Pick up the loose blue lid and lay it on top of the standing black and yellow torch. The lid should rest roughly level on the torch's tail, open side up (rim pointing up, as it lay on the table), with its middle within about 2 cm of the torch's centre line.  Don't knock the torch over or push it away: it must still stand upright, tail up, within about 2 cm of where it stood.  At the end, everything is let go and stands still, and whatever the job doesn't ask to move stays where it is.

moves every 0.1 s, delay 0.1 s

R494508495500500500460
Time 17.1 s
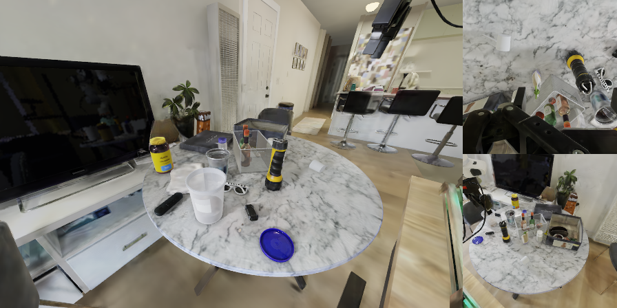C526 R591486362488599512425499434088e674416259

R488517489499500499460
R477532480499500499460
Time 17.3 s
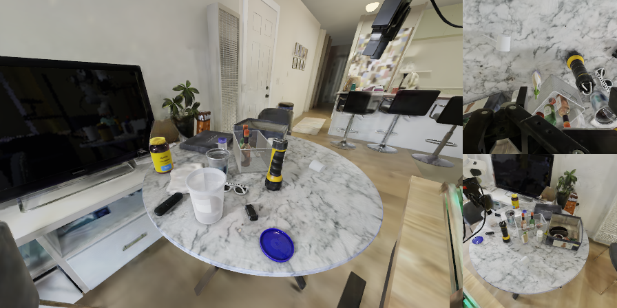C526 R591486362488599512425499434079e674416259

R467544473498501499460
R460555466498502498464
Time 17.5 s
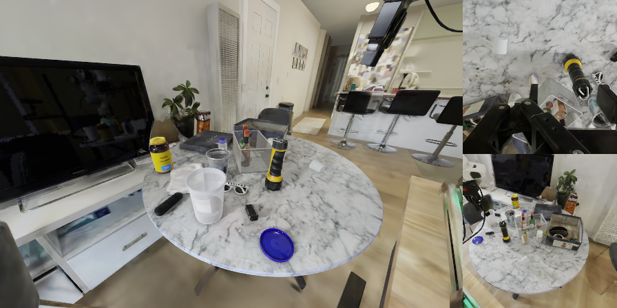C526 R589490359489599511426499433059e673415260

R457561463498503498475
R456564462497503498484
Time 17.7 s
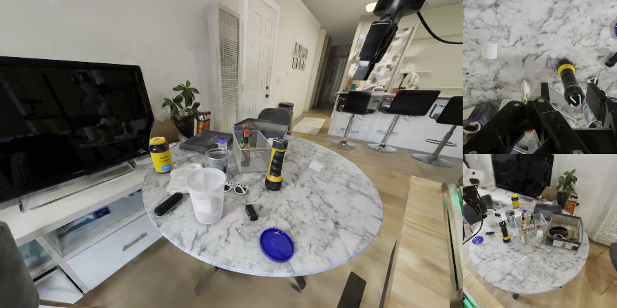C526 R583498354491599510426499433039e672414262

R456566463497503498494
R456566463497503498500
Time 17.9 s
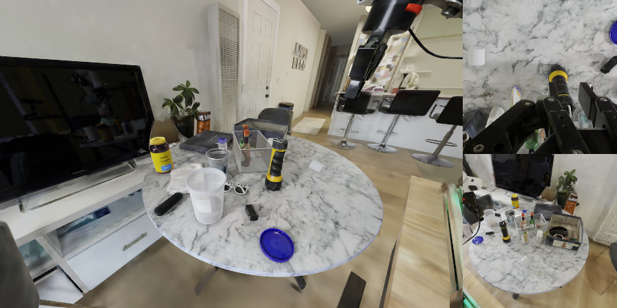C526 R577508348492599509425500434028e669411265

R456567464496503498500
R456568463496503497500
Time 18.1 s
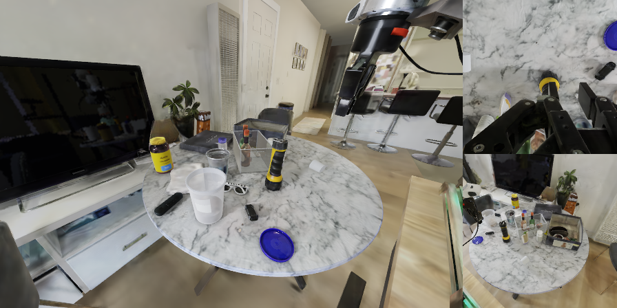C526 R571517342493599508425500434028e664408270

R455569463496503497500
R455571463495503497500
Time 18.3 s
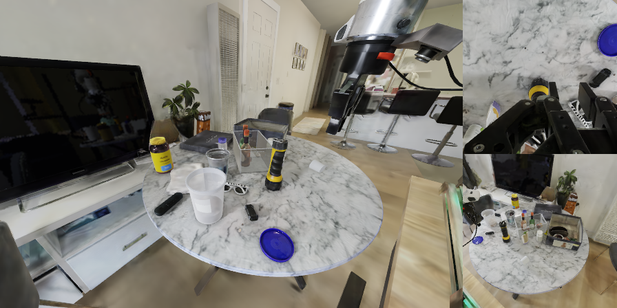C526 R565526337495600507425501434028e656405276

R454572463495503498500
R453573465494503498500
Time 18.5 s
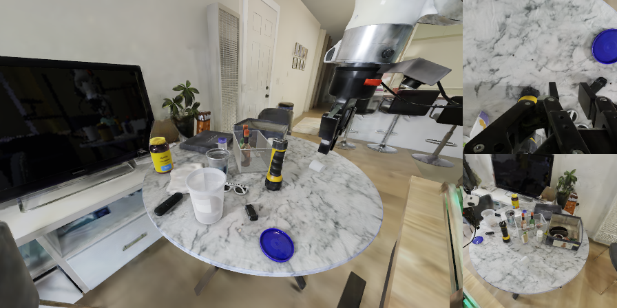C526 R560537331496600506425501434028e647403283

R454575468494503497500
R458573473494503498500
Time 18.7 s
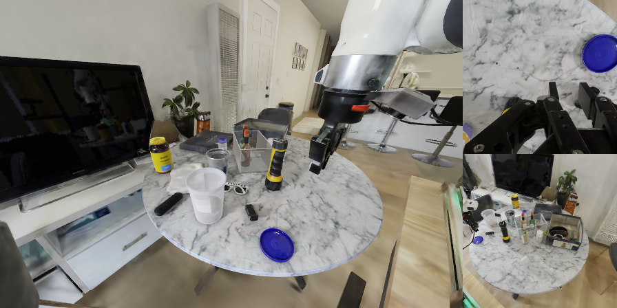C526 R555546326498600505425502434028e636403291

R461571477494503498500
R468564482494503500500
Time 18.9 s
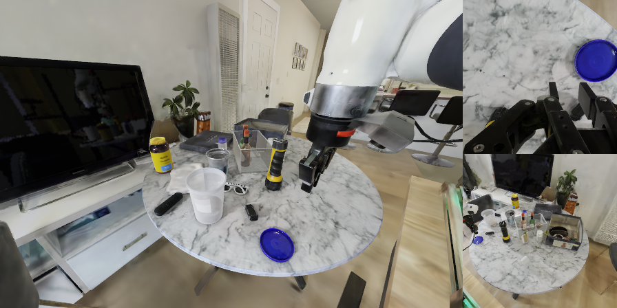C526 R550556322500600504425503434028e625405301

R474557487496504500500
R481544493497503500500
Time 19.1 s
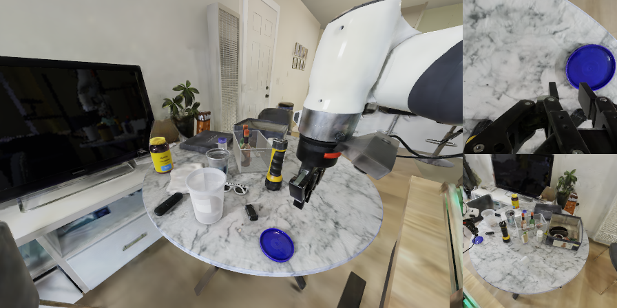C526 R546565319500600502424501434028e615409311

R486532496499503500500
R488518498
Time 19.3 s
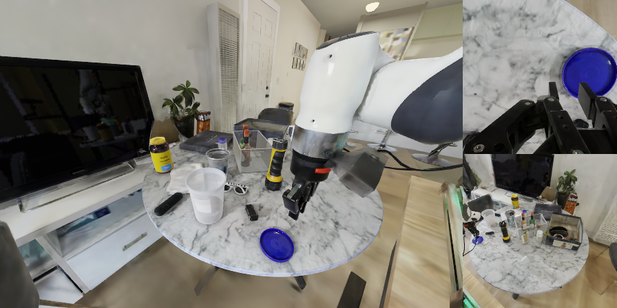C526 R545572318501600500424501435028e609413316

R491508500
R493502501
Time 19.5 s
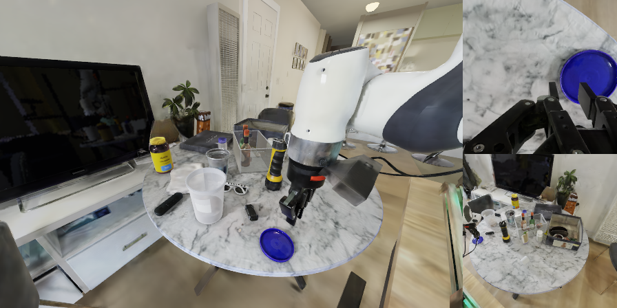C526 R544575317501600499423501436028e606416318

R494499502
R496499502
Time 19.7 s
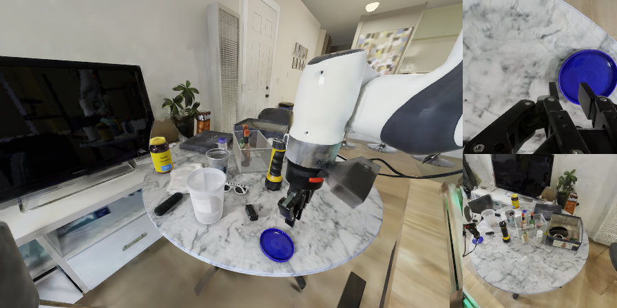C526 R543576317501600499423501436028e605416318

R496499503
R497499502
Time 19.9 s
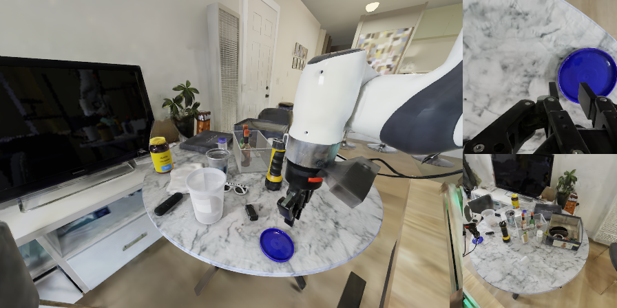C526 R543576317501600500423501436028e605416318

R498500501
hold
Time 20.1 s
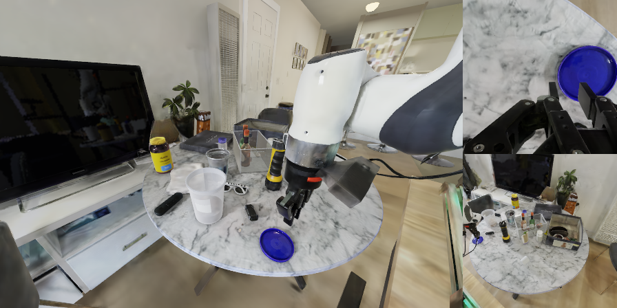C526 R542576317500600500423500437028e605416318

hold
hold
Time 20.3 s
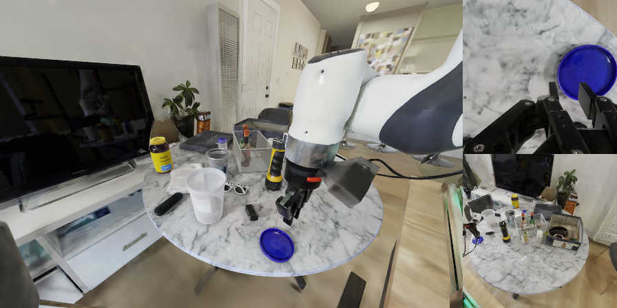C526 R542576318500600500423500437028e605416318

hold
R500513501
R500524502
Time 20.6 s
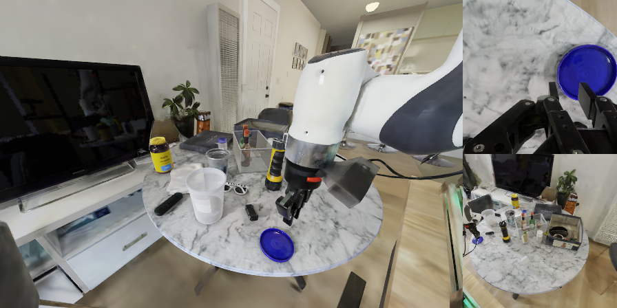C526 R542576318500600501423500437028e604416318

R500531502
R499526500
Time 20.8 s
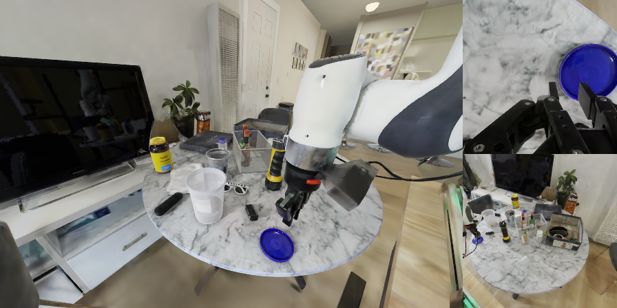C526 R542578318500600501423501437028e603418318

R498524500
R497521500
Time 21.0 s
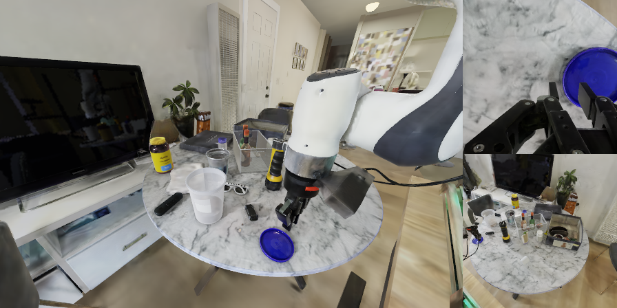C526 R543582318500600501423501437028e599420320

R497519500
R498517500
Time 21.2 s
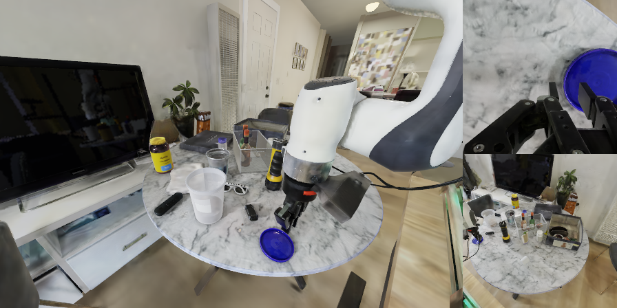C526 R543585318500600501423501437028e597423320

R498515500
R498513500
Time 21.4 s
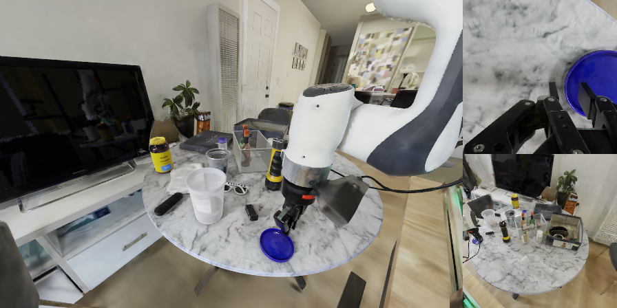C526 R543588318500600500423501437028e595424320

R498512500
R498511500
